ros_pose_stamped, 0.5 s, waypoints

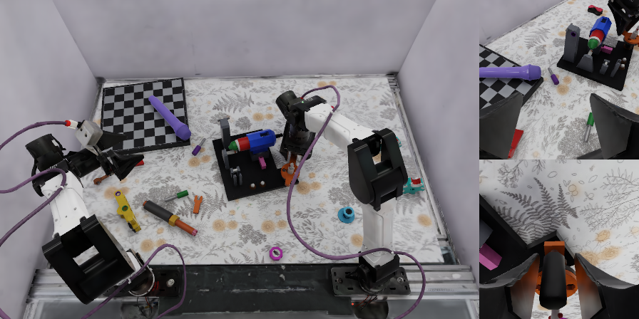R 366 -132 64, 22 -7 -97, -27 -96 1, 40. L 300 323 236, 65 -75 -9, -75 -66 1, 80. Camera -181 24 963, 51 2 -86, 0 -100 -2
right_pose: {position: {x: 0.3663, y: -0.1316, z: 0.0641}, orientation: {x: 0.984, y: -0.137, z: 0.116, w: 0.020}}
right_gripper: {position: 0.0400}
left_pose: {position: {x: 0.2997, y: 0.3225, z: 0.2362}, orientation: {x: 0.674, y: -0.301, z: 0.613, w: 0.283}}
left_gripper: {position: 0.0802}

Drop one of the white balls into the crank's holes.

right_pose: {position: {x: 0.3572, y: -0.1269, z: 0.1111}, orientation: {x: 0.983, y: -0.137, z: 0.123, w: 0.016}}
right_gripper: {position: 0.0406}
left_pose: {position: {x: 0.2995, y: 0.3222, z: 0.2364}, orientation: {x: 0.673, y: -0.301, z: 0.613, w: 0.284}}
left_gripper: {position: 0.0796}
